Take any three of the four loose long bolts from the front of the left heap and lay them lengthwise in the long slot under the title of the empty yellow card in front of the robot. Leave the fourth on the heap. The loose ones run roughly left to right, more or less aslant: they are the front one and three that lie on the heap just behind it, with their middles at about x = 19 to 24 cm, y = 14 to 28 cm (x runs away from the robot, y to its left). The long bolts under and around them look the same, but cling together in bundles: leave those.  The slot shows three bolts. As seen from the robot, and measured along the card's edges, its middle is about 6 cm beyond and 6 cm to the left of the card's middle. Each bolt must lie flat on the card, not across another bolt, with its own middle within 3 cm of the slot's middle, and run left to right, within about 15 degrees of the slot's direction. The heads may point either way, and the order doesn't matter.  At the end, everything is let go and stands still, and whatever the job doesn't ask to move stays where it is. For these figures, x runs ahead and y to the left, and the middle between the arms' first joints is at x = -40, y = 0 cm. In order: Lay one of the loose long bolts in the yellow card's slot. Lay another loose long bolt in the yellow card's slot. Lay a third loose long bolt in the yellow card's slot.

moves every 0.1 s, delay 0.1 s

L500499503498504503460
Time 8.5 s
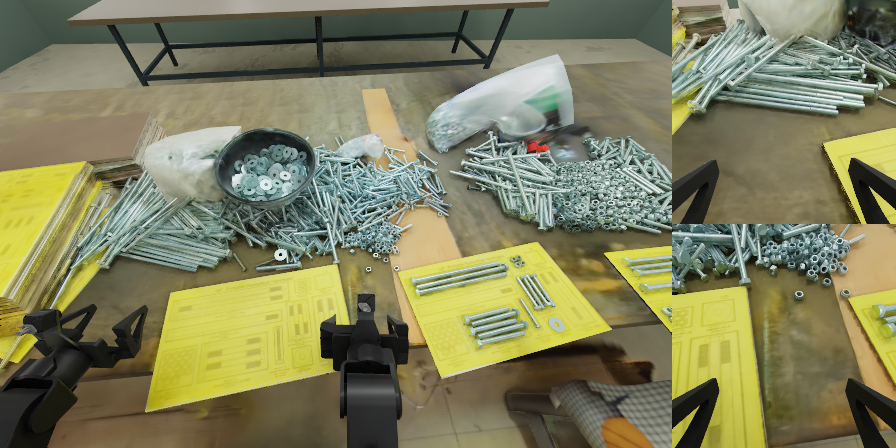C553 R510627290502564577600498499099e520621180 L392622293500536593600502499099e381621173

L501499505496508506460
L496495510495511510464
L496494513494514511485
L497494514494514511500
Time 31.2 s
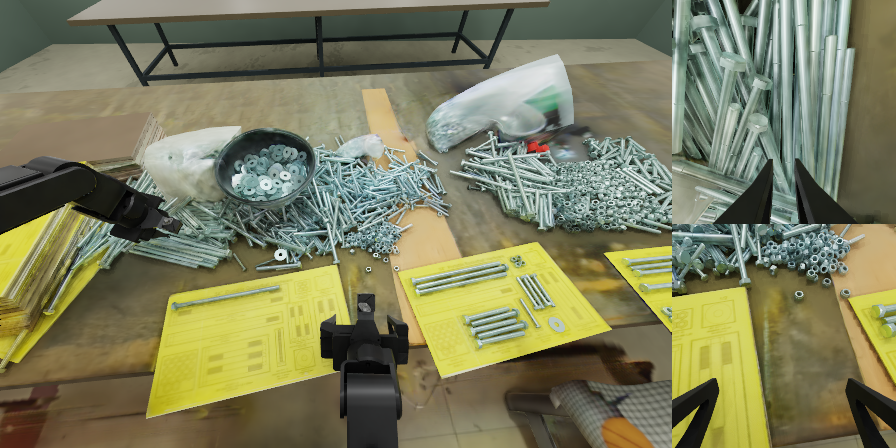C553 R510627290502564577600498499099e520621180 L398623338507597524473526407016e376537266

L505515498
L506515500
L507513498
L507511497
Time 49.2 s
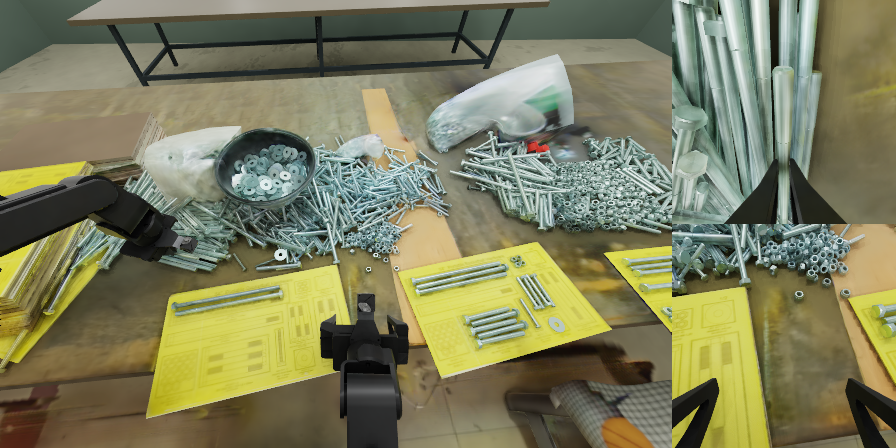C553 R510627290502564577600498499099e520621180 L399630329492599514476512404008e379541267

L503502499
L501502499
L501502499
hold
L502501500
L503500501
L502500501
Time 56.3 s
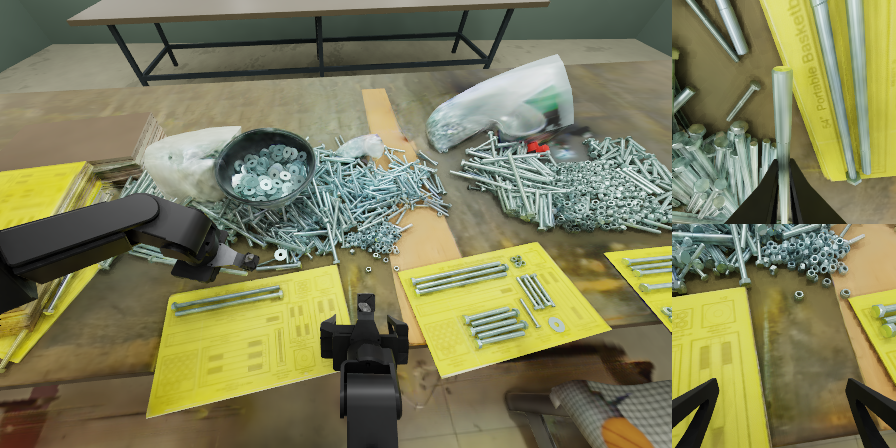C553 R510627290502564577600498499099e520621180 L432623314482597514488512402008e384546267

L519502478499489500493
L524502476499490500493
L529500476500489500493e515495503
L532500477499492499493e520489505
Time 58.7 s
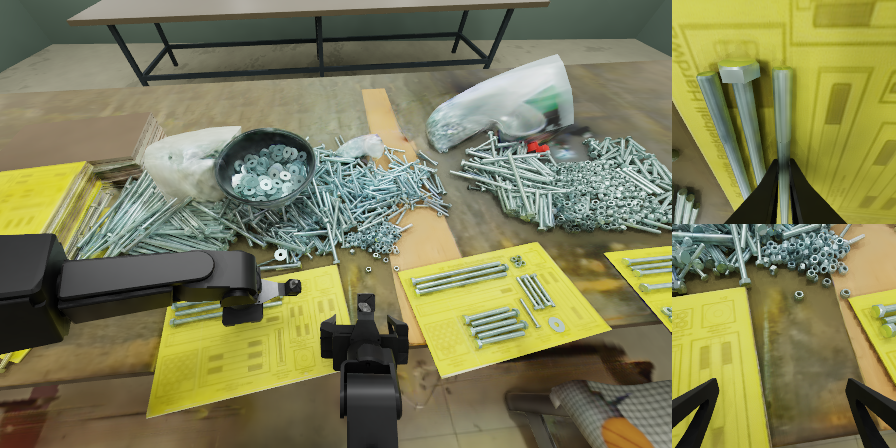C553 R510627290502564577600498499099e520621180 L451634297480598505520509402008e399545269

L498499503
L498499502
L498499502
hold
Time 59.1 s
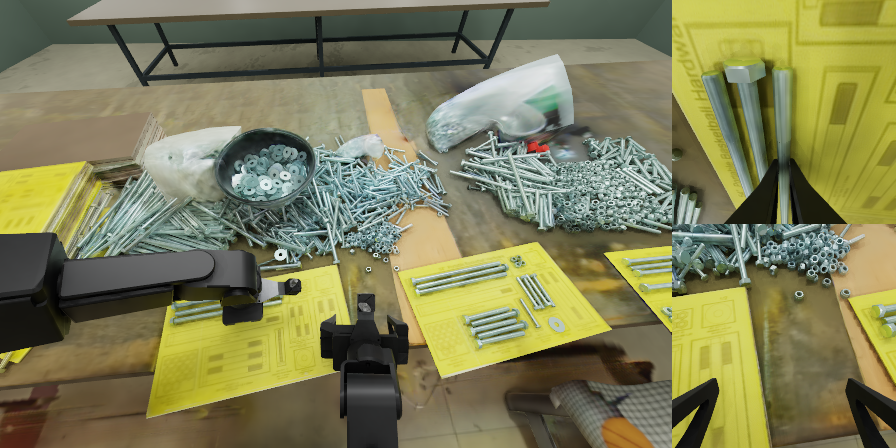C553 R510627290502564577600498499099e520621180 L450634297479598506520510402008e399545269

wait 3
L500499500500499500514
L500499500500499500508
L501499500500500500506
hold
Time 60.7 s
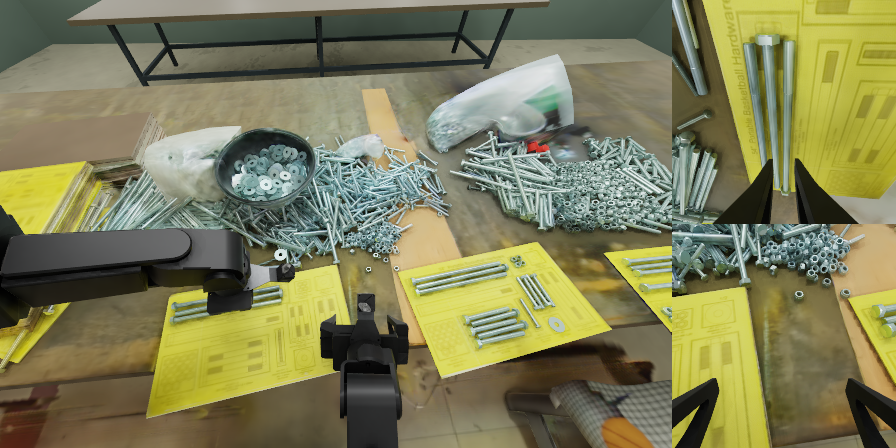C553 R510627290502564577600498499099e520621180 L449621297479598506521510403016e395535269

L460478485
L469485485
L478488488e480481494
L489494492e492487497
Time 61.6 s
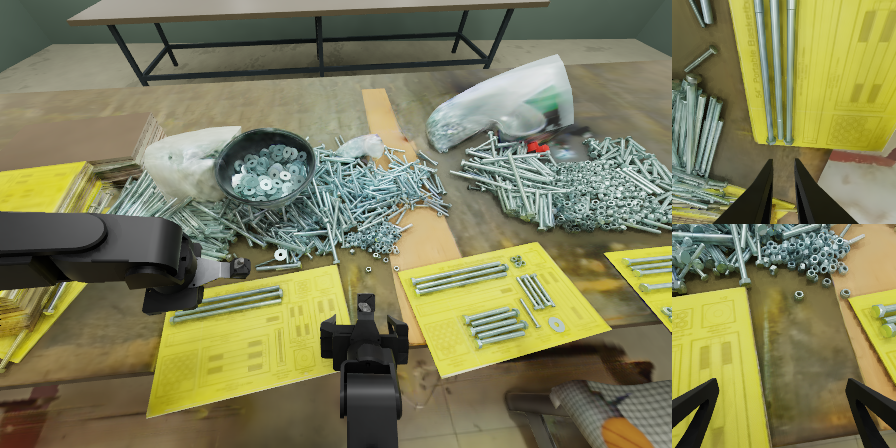C553 R510627290502564577600498499099e520621180 L434608293479597507520512403016e380521267

L496503498
L498503498
L499502499
L499501499
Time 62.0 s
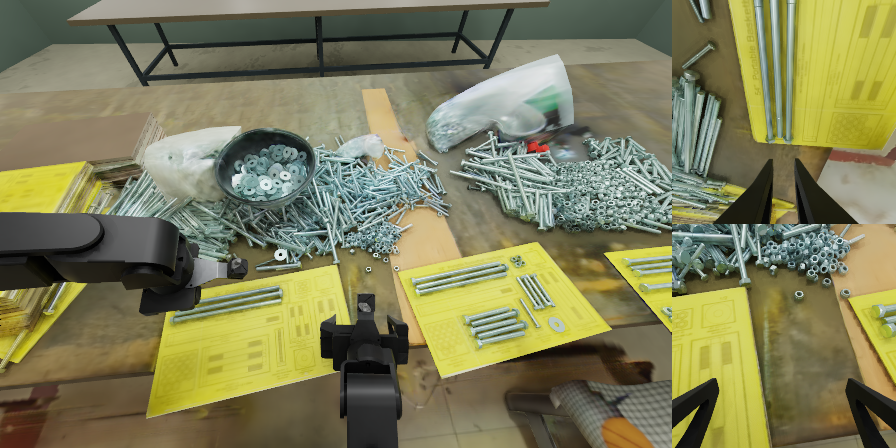C553 R510627290502564577600498499099e520621180 L433608293479597507520511403016e379521267

hold
hold
hold
hold
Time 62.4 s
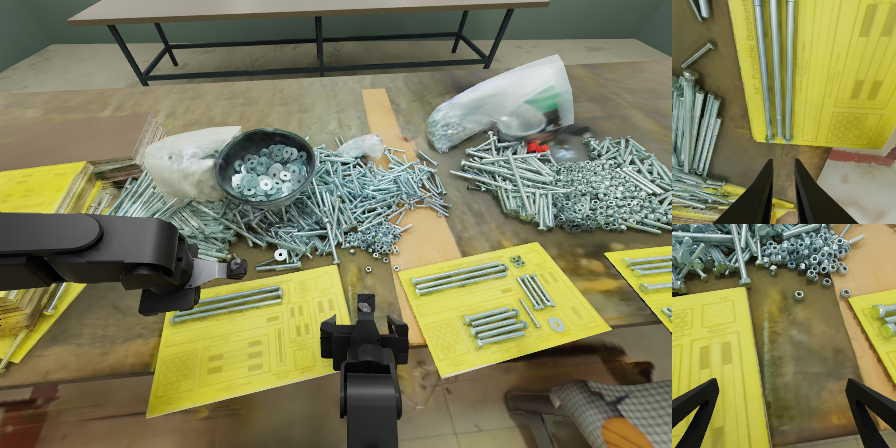C553 R510627290502564577600498499099e520621180 L433608293479597507521511403016e379521267

hold
hold
hold
hold
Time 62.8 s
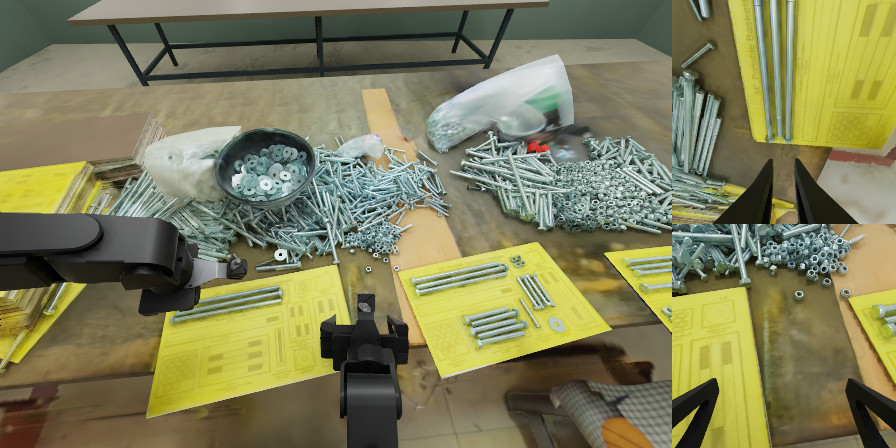C553 R510627290502564577600498499099e520621180 L433608293479597507521511403016e379521267

hold
hold
hold
hold
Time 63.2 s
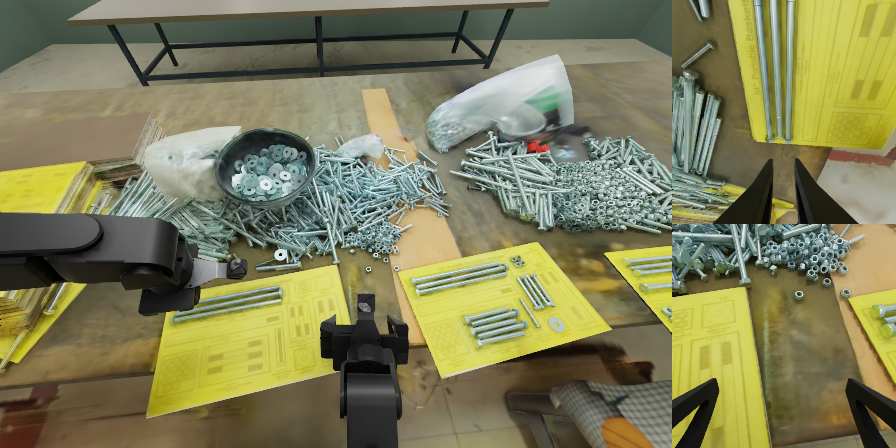C553 R510627290502564577600498499099e520621180 L433608293479597507521511403016e379521267

done
